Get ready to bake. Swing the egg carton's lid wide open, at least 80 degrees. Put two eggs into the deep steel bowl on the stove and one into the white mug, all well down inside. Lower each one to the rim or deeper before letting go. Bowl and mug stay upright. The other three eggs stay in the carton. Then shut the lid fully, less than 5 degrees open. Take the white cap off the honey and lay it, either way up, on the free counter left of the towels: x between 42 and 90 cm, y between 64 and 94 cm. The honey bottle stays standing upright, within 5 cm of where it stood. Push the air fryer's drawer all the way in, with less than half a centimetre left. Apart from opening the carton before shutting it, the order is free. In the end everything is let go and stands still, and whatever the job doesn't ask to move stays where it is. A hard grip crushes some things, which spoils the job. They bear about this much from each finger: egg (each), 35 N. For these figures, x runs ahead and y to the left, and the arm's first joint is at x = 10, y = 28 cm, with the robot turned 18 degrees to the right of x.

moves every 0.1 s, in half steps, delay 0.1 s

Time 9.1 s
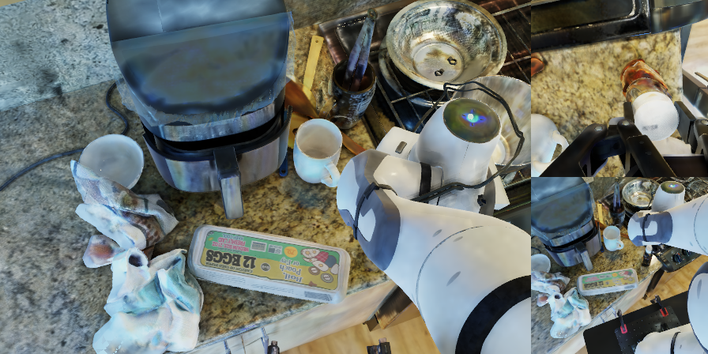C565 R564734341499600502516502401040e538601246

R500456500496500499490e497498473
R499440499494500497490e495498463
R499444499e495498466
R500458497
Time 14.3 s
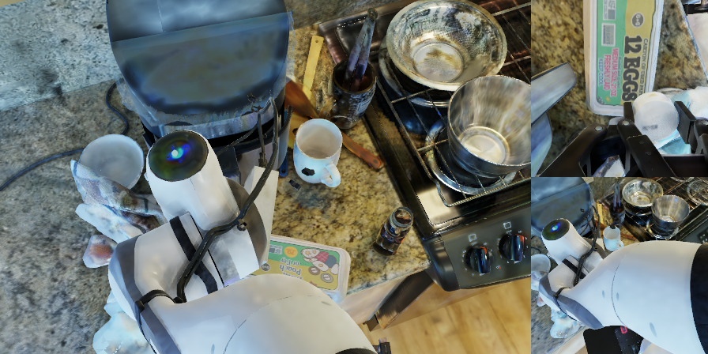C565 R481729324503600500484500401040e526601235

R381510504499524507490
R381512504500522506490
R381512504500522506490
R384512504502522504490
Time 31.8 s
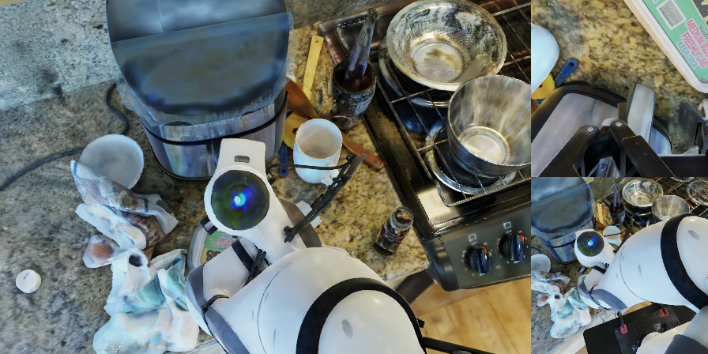C565 R492733347495593536424519438055e526601244

R519514442479462473527
R518516444477462472519
R517518448477462472510
R516516452478460470500
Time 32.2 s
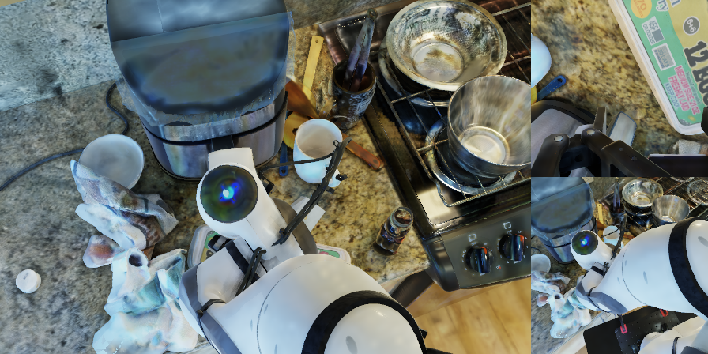C565 R495737339502597524440521423086e527600242

R517518454478460470500
R516518458480462471500
R512518462480466474500
R508518470485472478500
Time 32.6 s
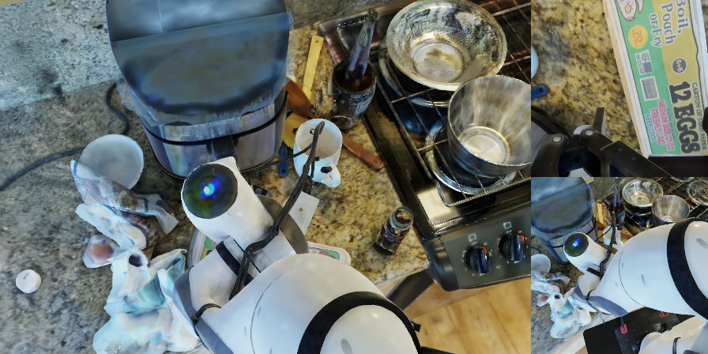C565 R499740332513598515459519411086e527601242

R502512480489480485500
R501510484491484486500
R501508484492484488500
R502508483491484486500
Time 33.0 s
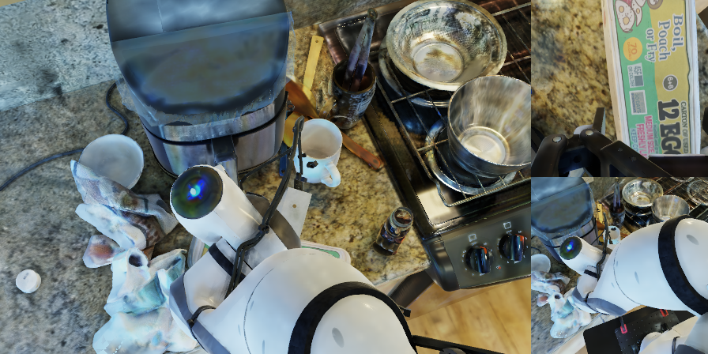C565 R500742329519598510470516406086e526601244

R500508482491484486500
R502508483491484486500
R499506486494488489500
R498502490495492493500
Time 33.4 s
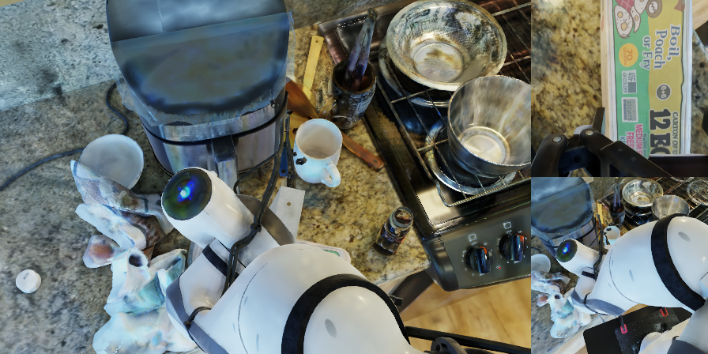C565 R501744327524597507478513403086e526601246

R497500495498496496500
R497498497
R497496497
R497496497
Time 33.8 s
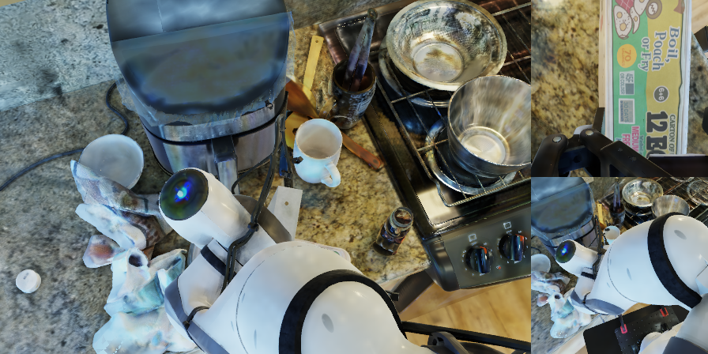C565 R502744326525597507480512403086e525601246

R497496497
hold
hold
hold
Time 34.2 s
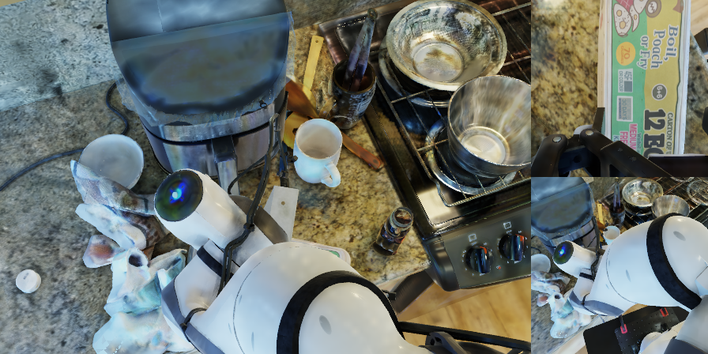C565 R501744326526596507482511402086e525601246

hold
hold
hold
hold
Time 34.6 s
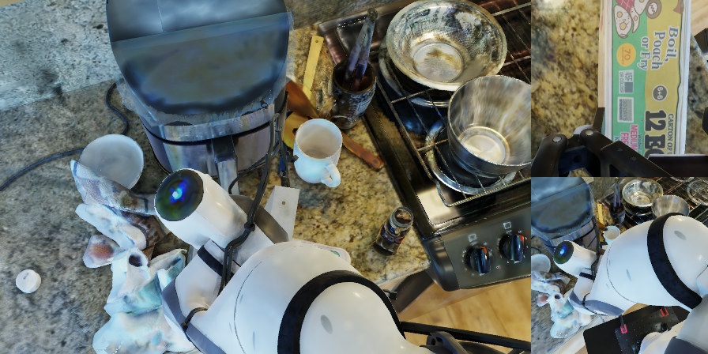C565 R501744326526596507481512402086e525601246

hold
hold
hold
R501520501
R503536503
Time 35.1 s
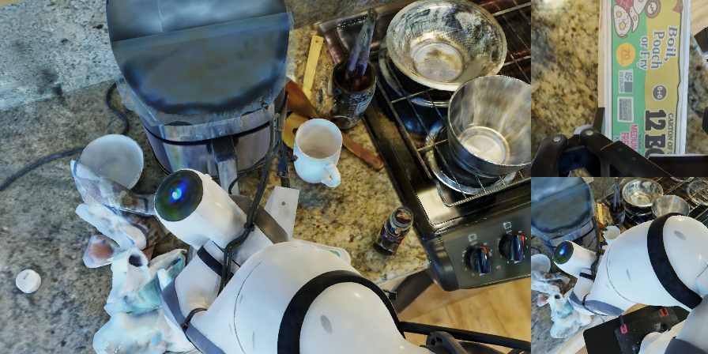C565 R501744326526596507481512403086e525601247

R500546503
R497554503
R495554503
R495544506
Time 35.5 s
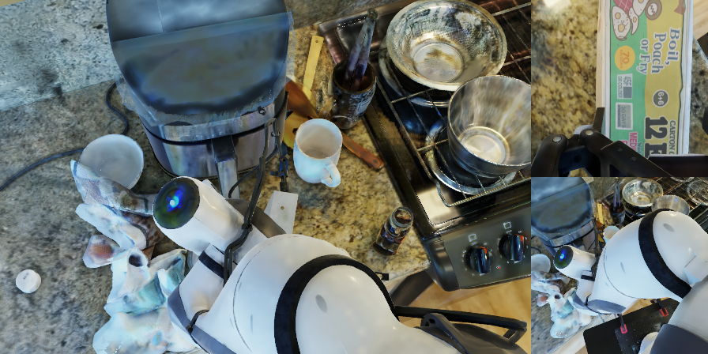C565 R502748326528596507482513403086e525601250

R494530510
R492520512
R494514516
R495512517
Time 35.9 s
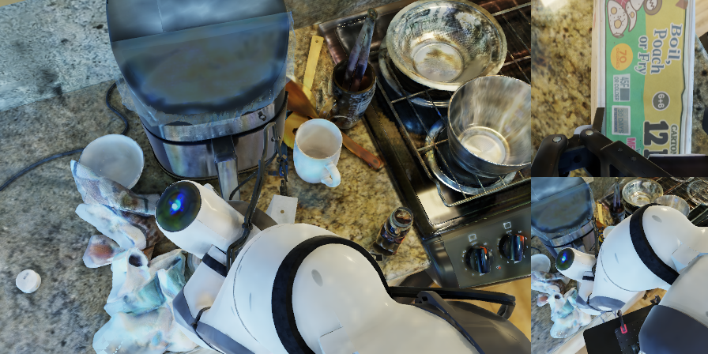C565 R502751325528596507481512403086e524602254

R497512519
R495512520
R495516517495500506500
R497518516491500508500
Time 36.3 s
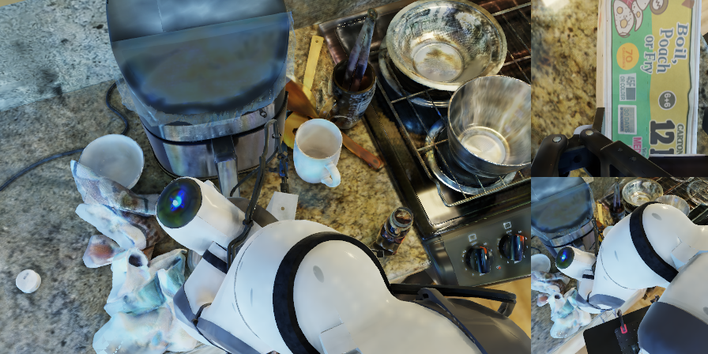C565 R502751327528596507481513403086e524602255

R496522513485500508500
R498522511482500508500
R498522509481498507500
R498520509478498507500
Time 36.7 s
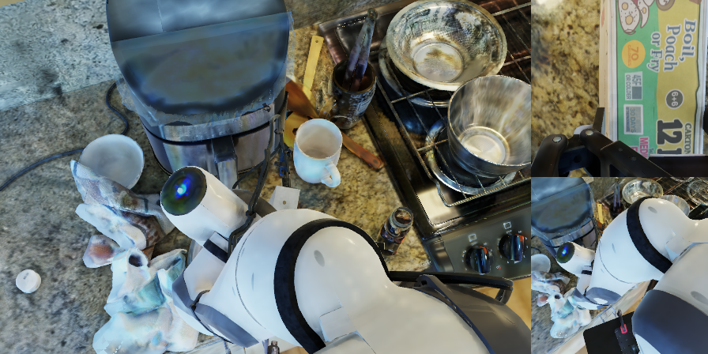C565 R502752328527596503480509402086e524603257

R497518506482498505500
R497516506488498505500
R497514506492498506500
R496512504495498506500
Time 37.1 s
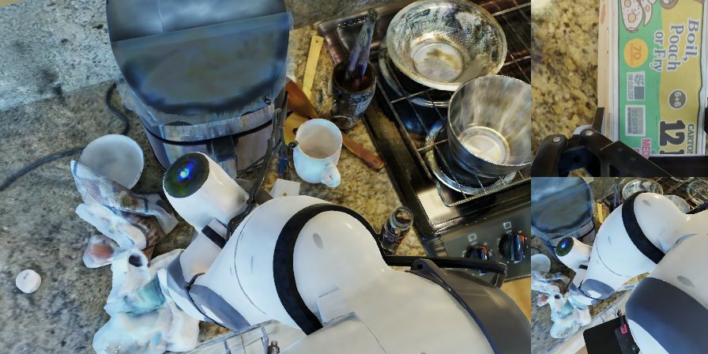C565 R502753329527596497480503402087e524604260

R497512503495500506500
R497512503495500506500
R497512503495500506500
R497510503
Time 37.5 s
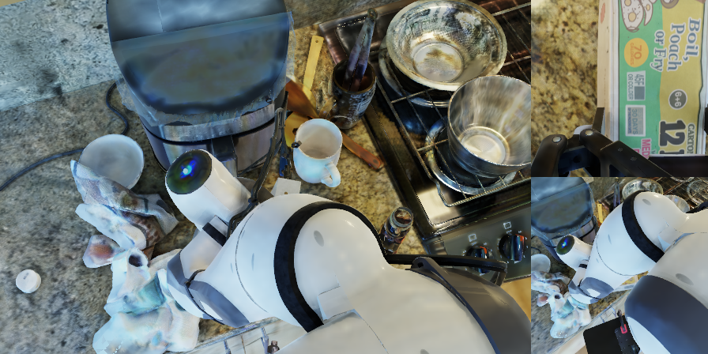C565 R502753329525597496480501402087e524604261

R497510503
R497510503
R497510503
R497510503
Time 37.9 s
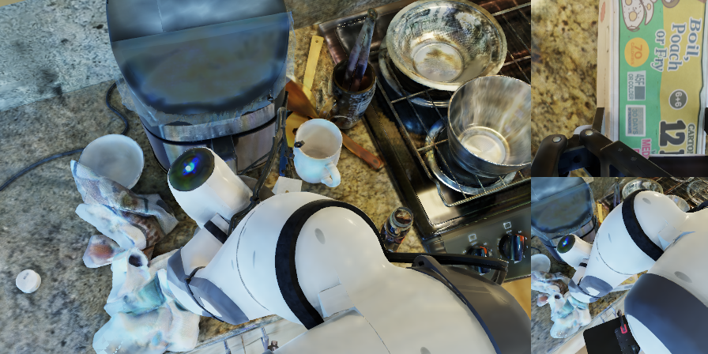C565 R502753329525597496480500402087e524604261

R499504501500500500483
R501500499500500500483
R501494496515500498485
R501486490531500495487
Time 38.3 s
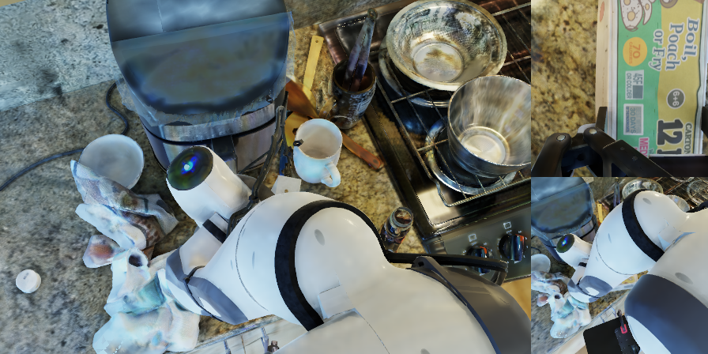C565 R502753329525597496480501402083e524604260

R499480486545500492487
R496476478555500493487
R494476468556500494490
R494478465555502495490
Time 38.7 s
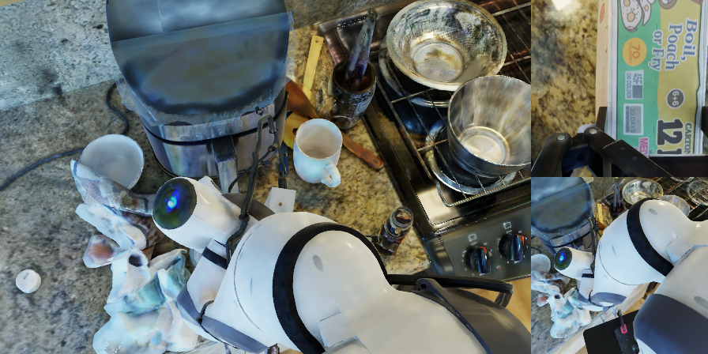C565 R503750330531594514482521404082e524602255

R494480462555502495490
R494480462555500495490
R492482461555500495490
R492482461555500495490
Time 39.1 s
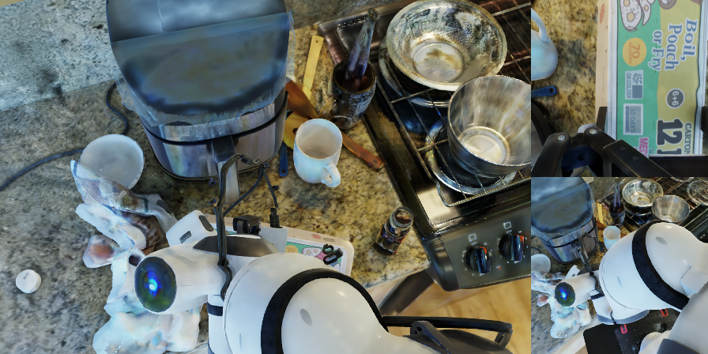C565 R502747328536585539484547413082e524601247

R492484461553500494490
R492484461555500495490
R495488461553498494492
R497488465555498493500
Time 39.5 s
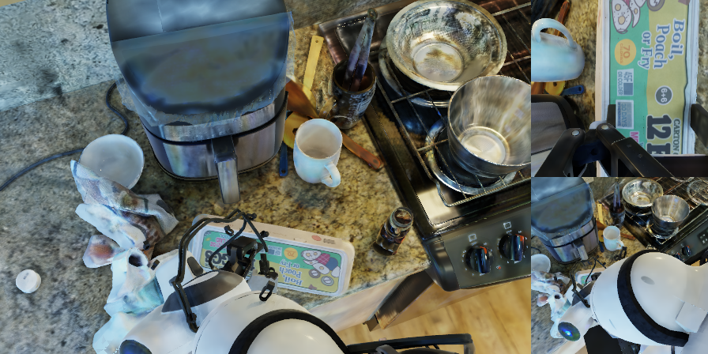C565 R501745324540570560486569429069e521601243

R495492466555498493500
R500500500500500500500
R500500500500500500500
R505496510
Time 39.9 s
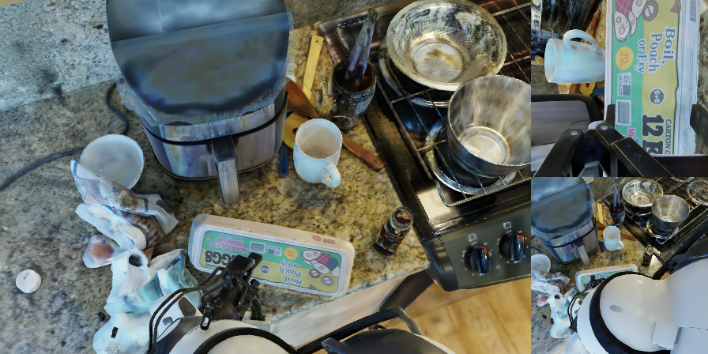C565 R501743320543555572490582443069e518602245

R503494505
R501496499
R503498497
R503498497
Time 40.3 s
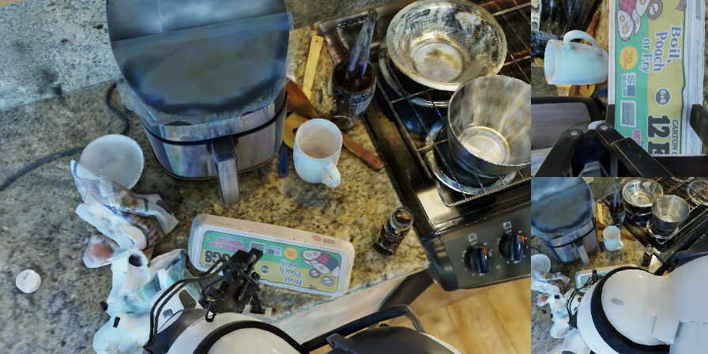C565 R501743322543555571489582443069e518602245

R503502500489496503518
R504506504479496508518
R505510510474496509514
R508510512475496510505
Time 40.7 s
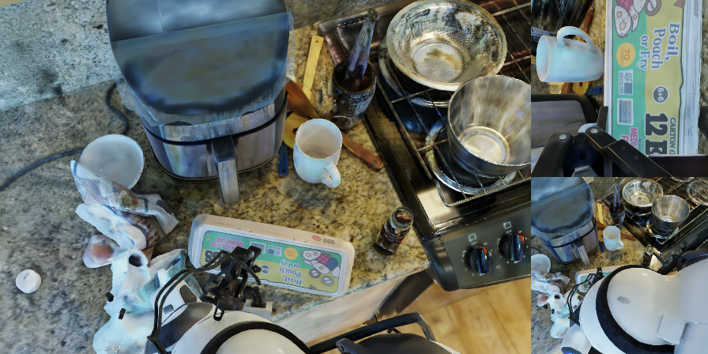C565 R501744322542560568488578438084e519602244

R505510512476496508500
R501512511476494508500
R498514511476494508500
R498516511476494508500
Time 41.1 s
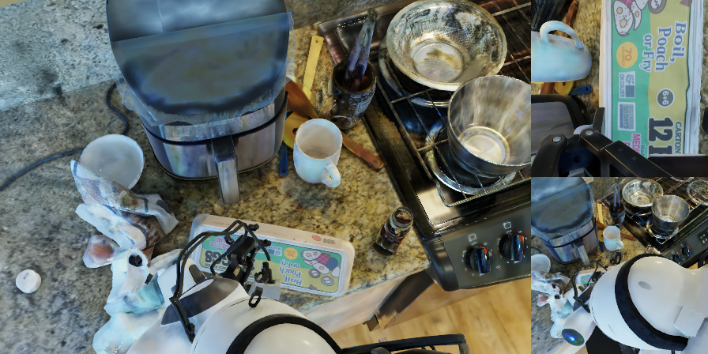C565 R501745325538570561486569429086e521601243

R499514507482496508500
R499510501488498505500
R498508496493498502500
R497508492
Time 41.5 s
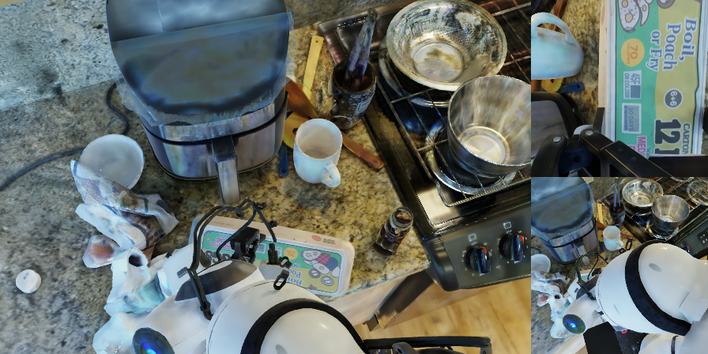C565 R502746327535575556486564424086e522601244

R497508492
R497508492
R497508492
R500508492
